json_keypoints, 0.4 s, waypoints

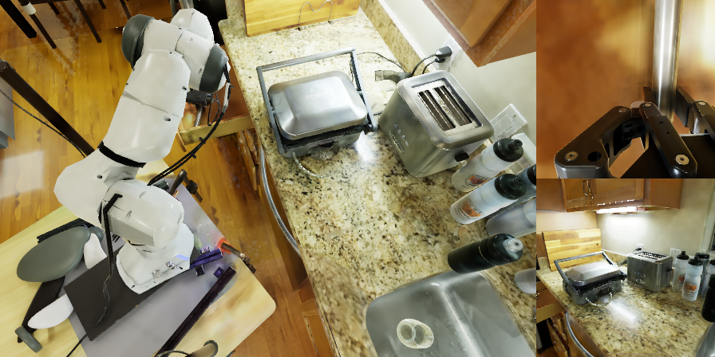R 395 485 -153, -1 -1 -100, -69 73 0, 21. Camera 90 -339 871, 27 33 -90, 77 -64 0
{"arm": {"points": [396.4, 486.5, -32.6, 409.5, 470.3, -152.6, 381.4, 499.9, -152.7]}}

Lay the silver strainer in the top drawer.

{"arm": {"points": [394.4, 487.5, -36.7, 400.6, 479.6, -156.7, 387.1, 494.3, -156.7]}}
